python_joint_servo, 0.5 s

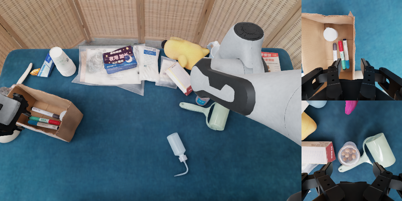R joints 6 4 -3 -139 0 142 9, 487 -232 152, -1 -1 -100, -78 -62 1, 80. L joints 7 -25 23 -159 12 135 80, 324 419 203, 1 -2 -100, -96 27 -2, 40. Camera 151 -7 872, 36 0 -93, 3 -100 1
right.servo_j([0.100, 0.065, -0.060, -2.422, -0.001, 2.479, 0.154])
right.gripper.move(0.080)
left.servo_j([0.126, -0.437, 0.394, -2.777, 0.206, 2.360, 1.395])
left.gripper.move(0.040)

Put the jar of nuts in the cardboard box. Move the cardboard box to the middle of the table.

right.servo_j([0.098, 0.122, -0.057, -2.387, 0.016, 2.505, 0.089])
left.servo_j([0.135, -0.381, 0.416, -2.763, 0.228, 2.402, 1.435])
